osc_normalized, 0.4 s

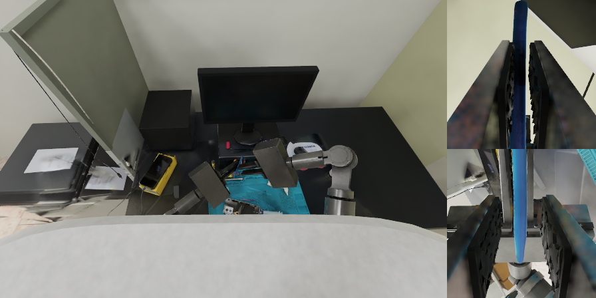R 400 -74 274, 21 75 -63, -46 -49 -74, 21. L 441 -52 238, 59 -79 15, 45 48 75, 7. Base. Camera 63 0 909, 56 0 -83, 0 -100 0

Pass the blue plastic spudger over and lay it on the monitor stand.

[0.000, 0.000, 0.000, 0.000, 0.000, 0.000, 0.55, 0.000, 0.000, 0.000, 0.000, 0.000, 0.000, 0.96, 0.000, 0.000, -0.062]
